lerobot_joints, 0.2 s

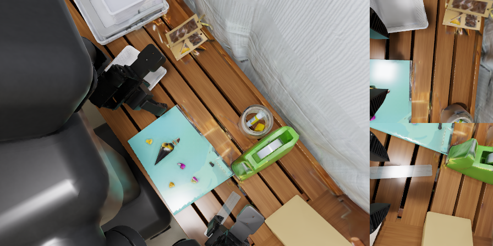R joints 36 -25 -5 -134 3 72 27, 225 -320 133, 31 10 -95, 35 -93 2, 61. L joints 34 1 -13 -139 47 67 56, 224 92 179, 40 -3 -92, 15 -98 10, 74. Camera 149 -207 1104, 12 20 -97, 87 -49 0
{"right_j1.pos": 35.6, "right_j2.pos": -24.7, "right_j3.pos": -5.2, "right_j4.pos": -134.4, "right_j5.pos": 3.4, "right_j6.pos": 72.4, "right_j7.pos": 27.4, "right_grip.pos": 65, "left_j1.pos": 34.4, "left_j2.pos": 0.9, "left_j3.pos": -13.5, "left_j4.pos": -139.4, "left_j5.pos": 47.5, "left_j6.pos": 67.3, "left_j7.pos": 56.1, "left_grip.pos": 78}

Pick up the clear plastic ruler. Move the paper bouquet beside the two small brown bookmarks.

{"right_j1.pos": 30.5, "right_j2.pos": -26.9, "right_j3.pos": 3.5, "right_j4.pos": -128.6, "right_j5.pos": 5.0, "right_j6.pos": 79.4, "right_j7.pos": 25.6, "right_grip.pos": 50, "left_j1.pos": 26.6, "left_j2.pos": 0.8, "left_j3.pos": -19.0, "left_j4.pos": -127.0, "left_j5.pos": 64.9, "left_j6.pos": 59.9, "left_j7.pos": 74.8, "left_grip.pos": 67}
